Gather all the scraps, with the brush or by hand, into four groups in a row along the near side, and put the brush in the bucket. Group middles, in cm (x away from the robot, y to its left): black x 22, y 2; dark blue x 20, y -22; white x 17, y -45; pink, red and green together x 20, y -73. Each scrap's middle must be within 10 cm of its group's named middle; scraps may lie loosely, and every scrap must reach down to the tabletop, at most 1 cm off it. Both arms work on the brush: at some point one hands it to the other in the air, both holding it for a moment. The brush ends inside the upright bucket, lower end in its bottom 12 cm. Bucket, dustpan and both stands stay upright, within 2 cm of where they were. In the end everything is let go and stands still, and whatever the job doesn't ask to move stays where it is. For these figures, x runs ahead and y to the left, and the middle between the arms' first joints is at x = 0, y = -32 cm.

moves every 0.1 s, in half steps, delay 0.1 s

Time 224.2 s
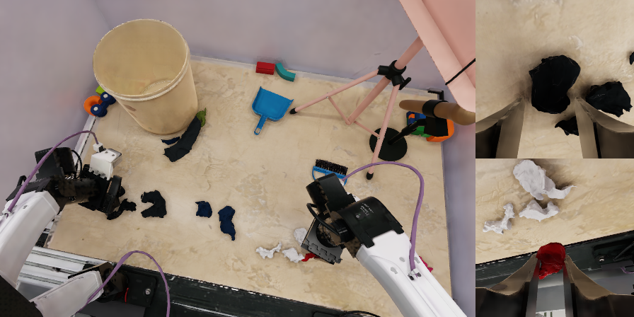C572 R547663244502600496586496449023 L409685281513595529593498463051

R560492484507498505500
R569496479507498505500
R575494478507498505500
R569494479509496504500
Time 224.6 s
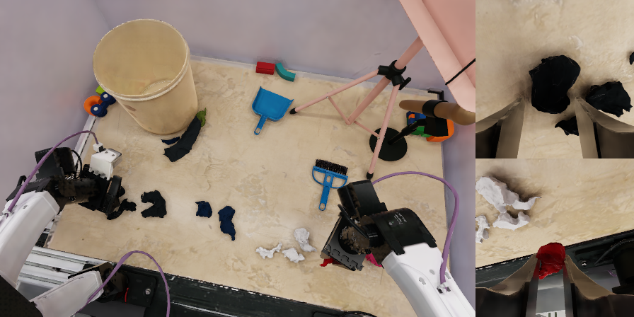C572 R558665241502600496583496445023 L409685281513595529593498463051

R564494482507494505500
R562494482507494503500
R560494482507492503500
R560494482507492503500
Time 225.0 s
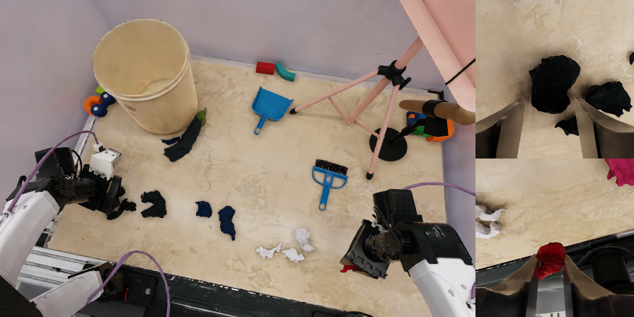C572 R570665238501600496581497442023 L409685281513595529593498463051

R560494482509492502500
R558494485509490502500
R558494485509490502500
R559492487509490502500
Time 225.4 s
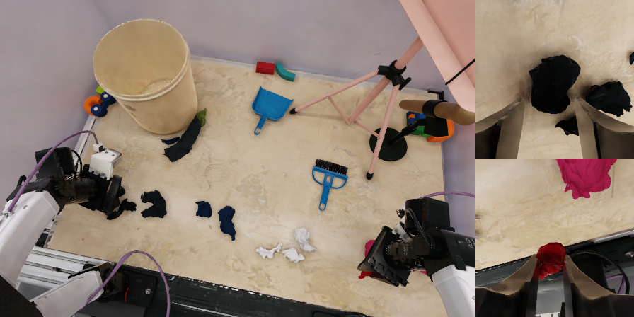C572 R580666234500600496580497440023 L409685281513595529593498463051

R561492486508490500500
R562496486508490500500
R562502486506488501500
R567514487506490501500
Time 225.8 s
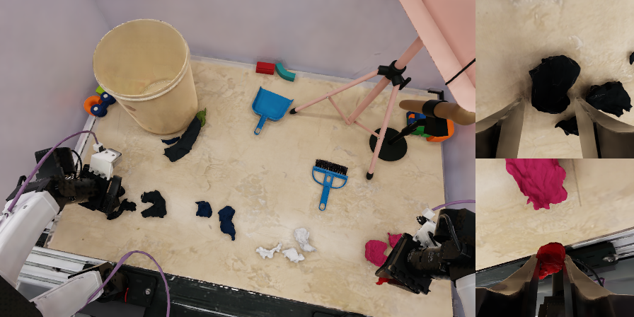C572 R590667231500600498579498439023 L409685281513595529593498463051

R571528486504488501500
R557544491506488501500
R544550498506488501500
R530544507508488498500
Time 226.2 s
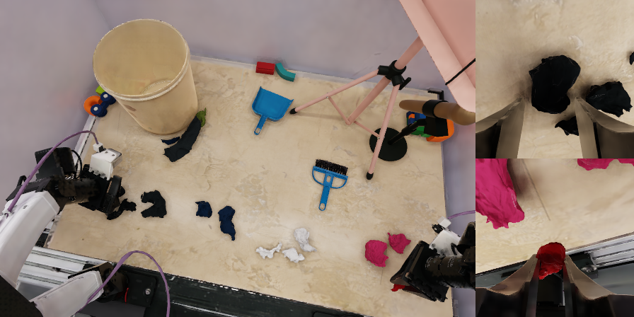C572 R600672227499600496579499439023 L409685281513595529593498463051

R521538514509490496500
R516532517509494496500
R509528517509494496500
R507524515508496498500
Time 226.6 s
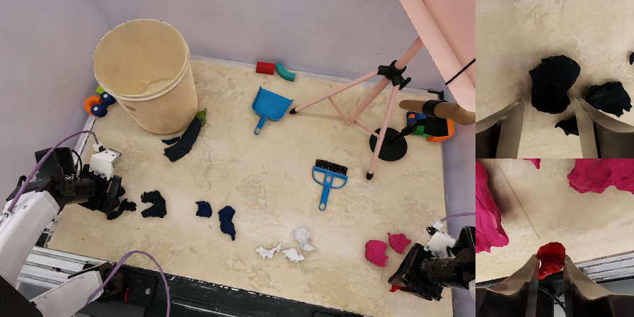C572 R602679226499600497581499442023 L409685281513595529593498463051

R507516515508496498500
R505512515508498498500
R505512513506498499500
R502514512506498499500
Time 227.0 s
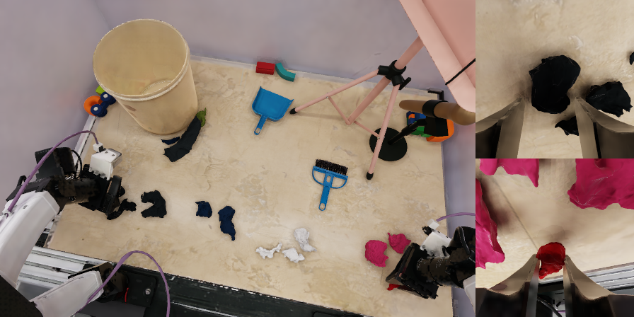C572 R603682226500600497582499442023 L409685281513595529593498463051

R502516512
R502510512506498501500
R502502512506498501516
R503498514506498499516
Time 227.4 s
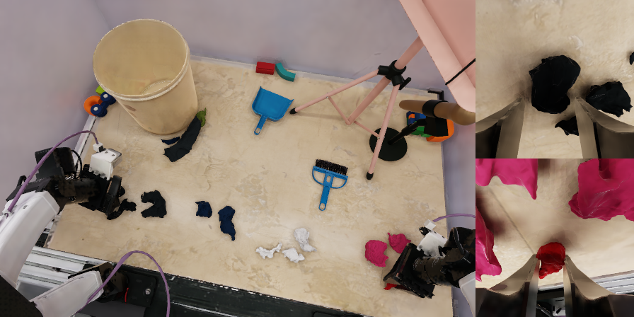C572 R603685226500600497582499442024 L409685281513595529593498463051

R500496512506498501513
R500496510
R500494508
R500494508
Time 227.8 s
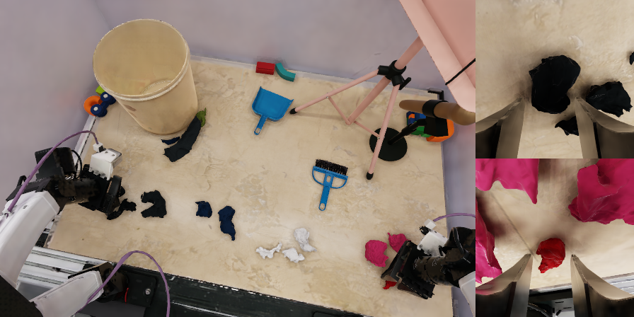C572 R603685227500600498582499442038 L409685281513595529593498463051

R502494508
R501496506
R503494506
R503494504
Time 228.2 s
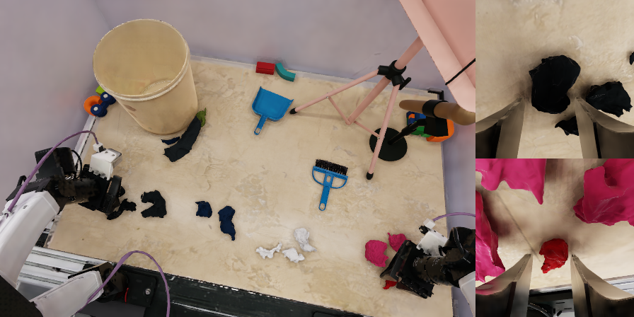C572 R603685227499600499582501443038 L409685281513595529593498463051

R503496504
R505496503
R505496503
R505496503
R502496502
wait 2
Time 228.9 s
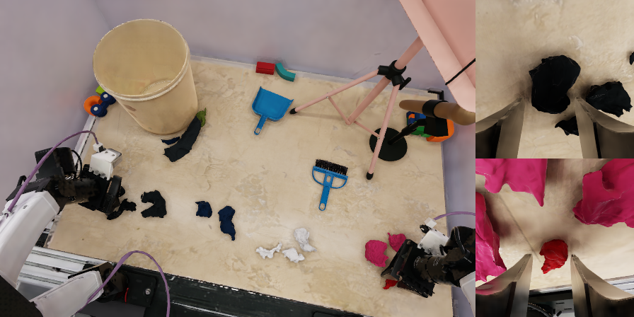C572 R603685228499600500582501443038 L409685281513595529593498463051

hold
hold
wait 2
R500480498 L500476500
R500458498 L500454500
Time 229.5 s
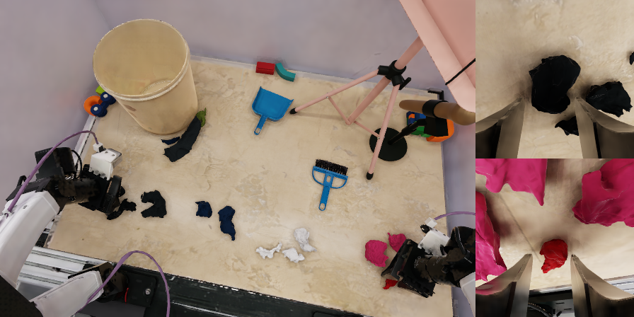C572 R603685228499600500582501443038 L409685281513595529593498463051

R500438500502500498500 L503418506505500503500
R498428498503498495500 L509394506511498504500
R491434496507498493500 L526406521517498505495
R485440495509496492500 L543430534519496504495
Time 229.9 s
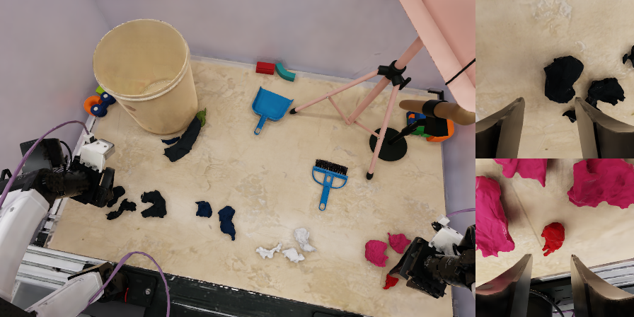C572 R604676230503600504582500443038 L408673285511593536593503463051

R485458495507494493500 L542468529511496502492
R483460507512494490500 L546490528513492502492
R480462522518490486500 L548492536521488502492
R473462540527488483500 L559494542531490500492
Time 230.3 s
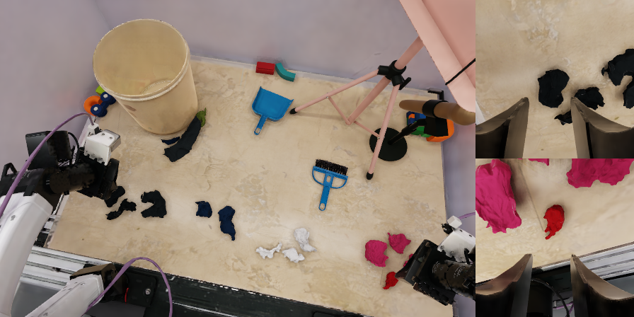C572 R603668229509599511583499444038 L415667290510590542592507462041

R471462552533490481500 L566500536532490498492
R467464559535492483500 L563506529534488496492
R466468566536494487500 L561506529533486494492
R480484553527498491500 L557506530535486491492
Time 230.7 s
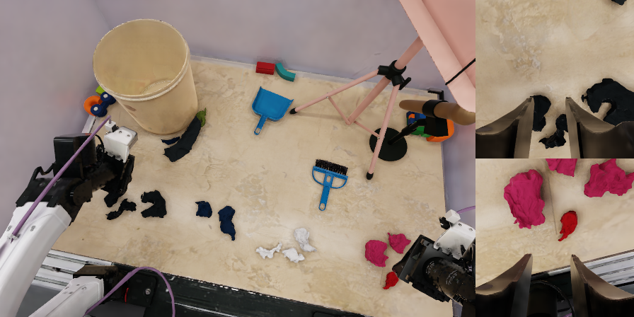C572 R598660235517595527588498452038 L425668294510585553592512463031

R493496536518504497500 L555502530535488489492
R504508522508508498500 L552500529534488487492
R505512515504506501500 L554500528534490485492
R505512515 L552498527532490484492
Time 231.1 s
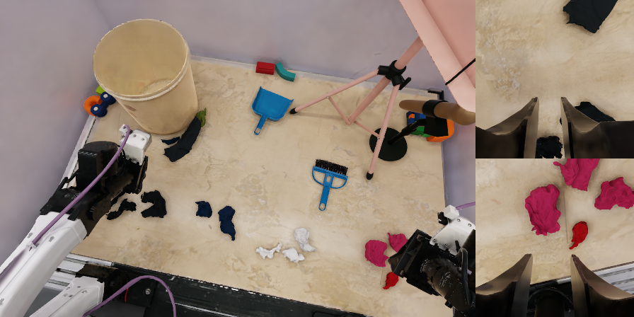C572 R595657239519592535588499453038 L434670297512577562593513466020

R505512513 L550498527532490484492
R502512512 L548496527531490482493
R502510508 L548498527529492482494
R501506506 L546500528527492483495
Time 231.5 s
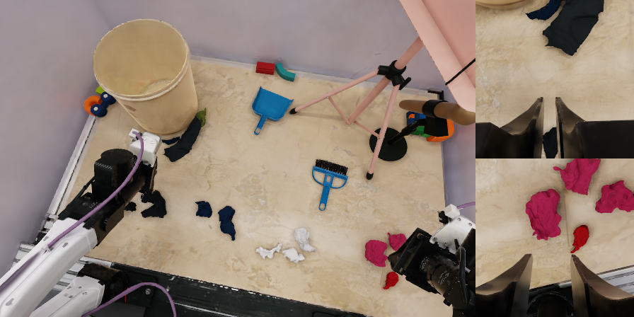C572 R596658240520591536587500451038 L442671299516569571594511468010

L546502530525492483500
L545502532523494481500
L543500533523494481500
L538496540523494479500
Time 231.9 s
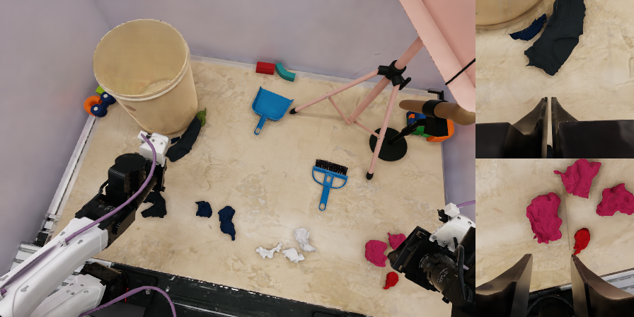C572 R596659241520591537587501451038 L450673303520562576595507469002

L535494542523496479500
L524494532519496484500
L516492532516496487500
L510490529514498489500
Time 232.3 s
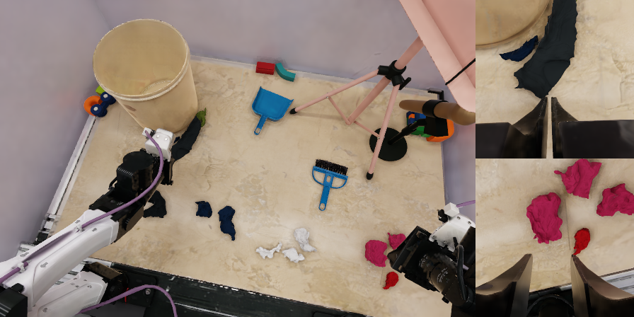C572 R596659241520591537587501451038 L454674308523555580595503470002

L508492529511498492500
L504490530509498492500
L505484526511498492500
L504476530511498492500
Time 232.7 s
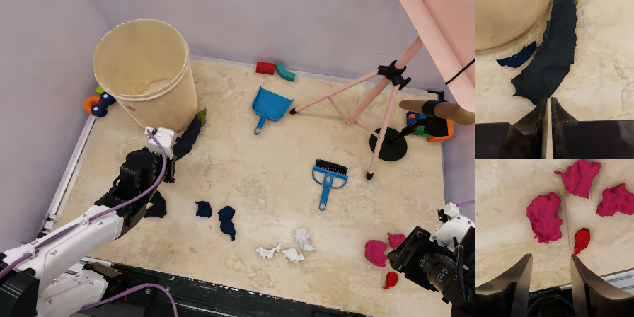C572 R596659241520591537587501451038 L454676310523555581596503471002

L504474532513500491500
L504476534511500494500
L502478534509500494500
L505478528509500494500
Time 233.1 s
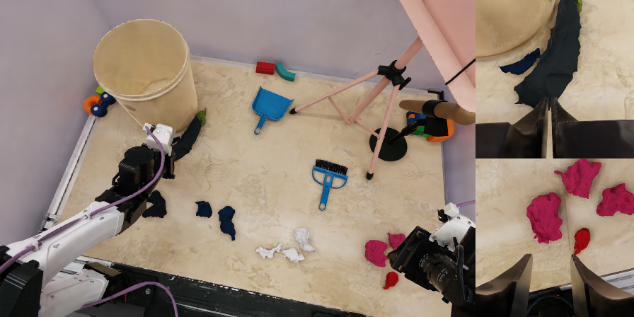C572 R596659241520591537587501451038 L454675313523554581596502471002

L505478524509500494500
L505480515509500496500
L505482515509500496500
L503482514509500496500
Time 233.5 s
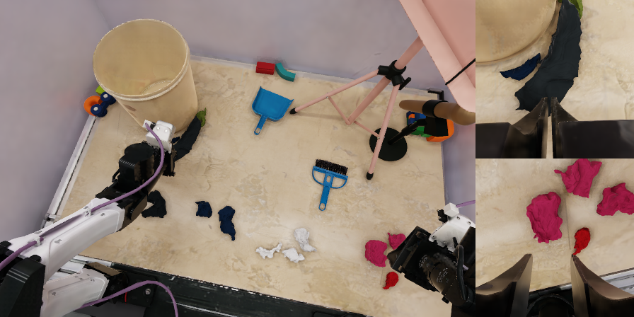C572 R596659241520591536587501451038 L454675315524553581596501471002

L503482516509500496500
L502482512507500497500
L502486510506500499500
L501492506
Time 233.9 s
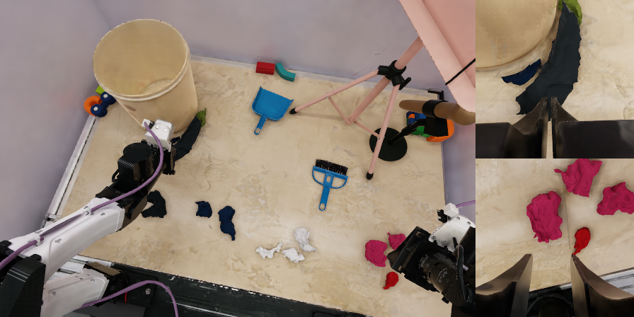C572 R596659241520591536587501451038 L455673316524551583596501472002

L500496502
hold
hold
hold
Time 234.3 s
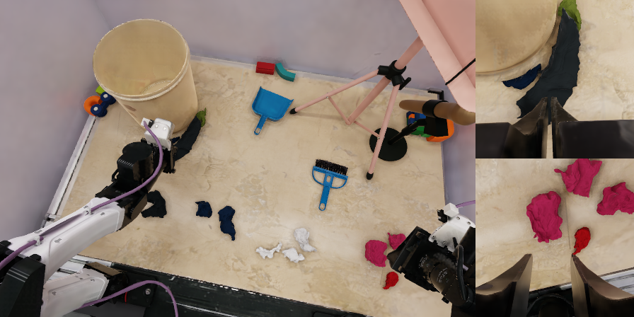C572 R596659241520591536587501451038 L455672317524549584596500472002

L500516500
L501530504
L502544508
L501552506
L501548504
L500540502
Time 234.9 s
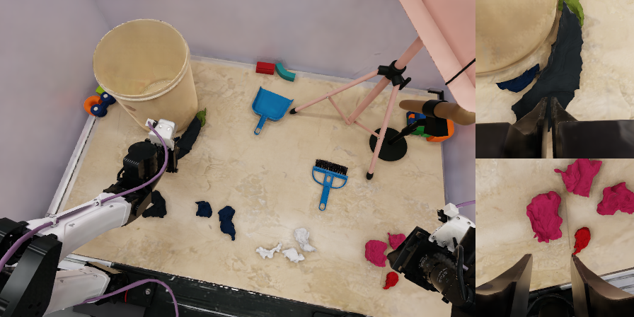C572 R596659241520591536587501451038 L456678319524550583596500472002

L498534500
L497532496
L497534484
L497540474496502501500
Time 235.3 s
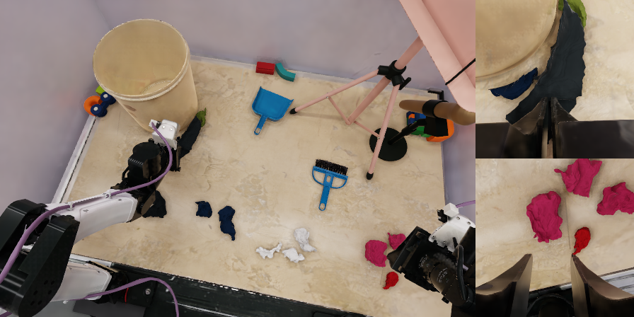C572 R596659241520591536587501451038 L456681321524549584596500472002

L498540460493506503500
L498540447489506504500
L502530436485510505500
L504528424481510508500
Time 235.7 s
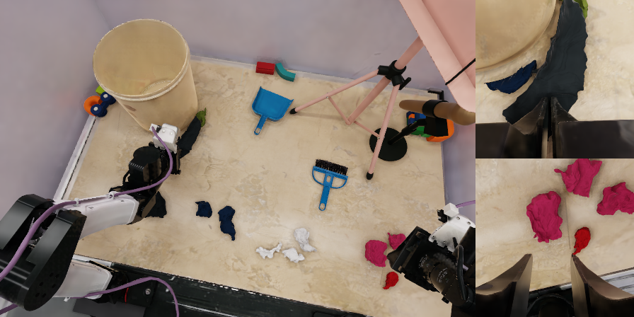C572 R596659241520591536587501451038 L456684319525548584596500472002

L508528413477514508500
L509530409475514509500
L503528420477512508500
L500528427479510508500
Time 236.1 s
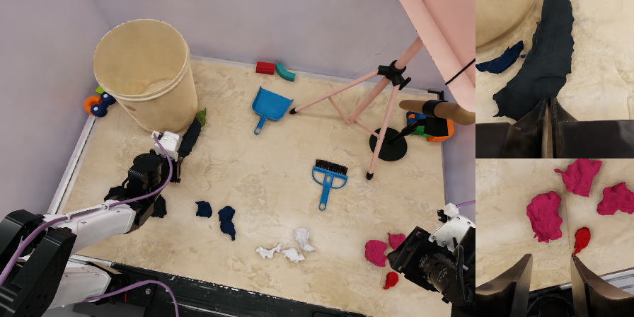C572 R596659241520591536587501451038 L457684312528552581594500467002

L499512441481506508500
L497498450483504507500
L496490460483506509500
L494486469483506509500
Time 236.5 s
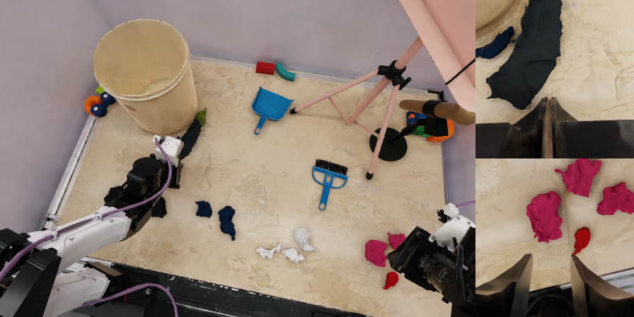C572 R596659241520591536587501451038 L458682307529555578593500465002

L497492476482510512500
L497496476480514514500
L495500476477516517519
L495500474477518519519
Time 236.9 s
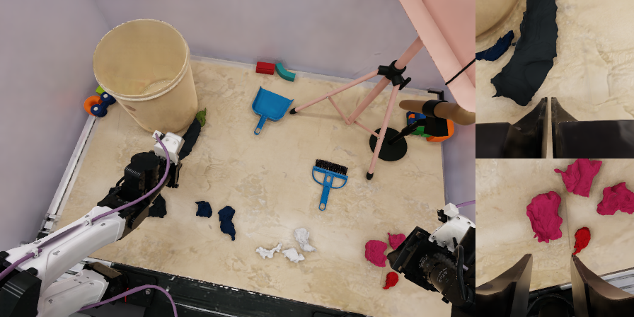C572 R596659241520591536587501451038 L459678306530559574592502461004

L494498477475518519534
L494498477475518519521
L494500477475520519534
L493502475473520519521
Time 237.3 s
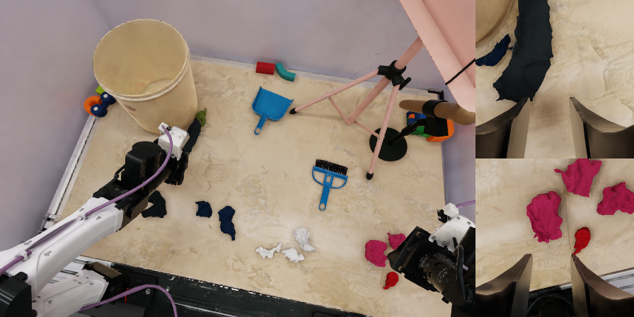C572 R596659241520591536587501451038 L459675307532566568589505454042

L493506475471522518534
L493512475469522518521
L494516477465524519515
L495520476465526519500
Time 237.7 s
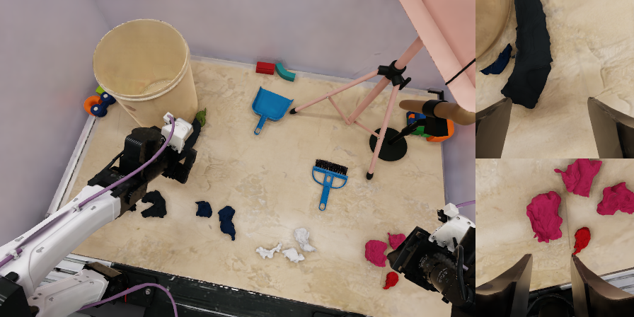C572 R596659241520591536587501451038 L460671309533572561584506447079

L498522478465526517500
L500524478465526517500
L497526474468522514500
L497526474470522512500
